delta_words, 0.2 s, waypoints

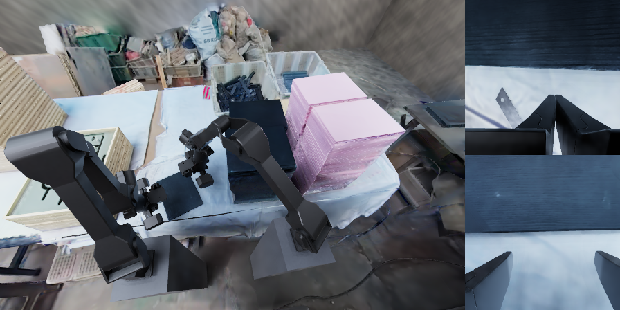R -158 710 391, -24 96 -13, -47 1 89, 60. L -319 709 271, 1 94 35, 45 31 -84, 0. Camera 766, 0 81 59, 100 0 0

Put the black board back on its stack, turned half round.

R left 2 down 7 tipaway 0 close 1 L left 1 down 7 away 6 tipaway 0
